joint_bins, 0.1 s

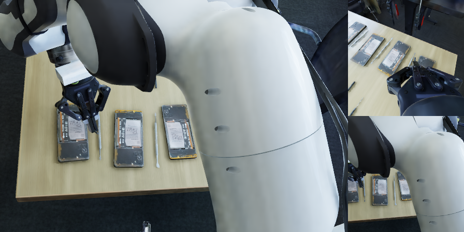R joints 26 52 0 -93 -2 108 -4, 455 206 50, -52 -29 -80, -49 87 0, 4. Camera -32 211 850, 53 -21 -82, -9 -98 19

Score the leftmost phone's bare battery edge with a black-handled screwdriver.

128 128 128 129 128 128 128 0
